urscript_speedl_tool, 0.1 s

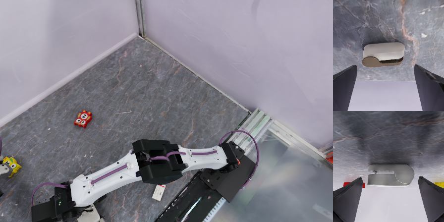R -305 778 147, -23 92 33, -80 2 -61, 84. L -605 758 74, -4 100 -8, 80 -2 -59, 85. Camera 805, 1 87 50, 100 -1 0

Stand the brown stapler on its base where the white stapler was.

speedl(in_tool([-0.054, -0.016, -0.114, -0.02, 0.02, 0.03]), a=5) # right
rq_move(1) # right
speedl(in_tool([0.000, 0.000, 0.000, 0.00, 0.00, 0.00]), a=5) # left
rq_move(0) # left
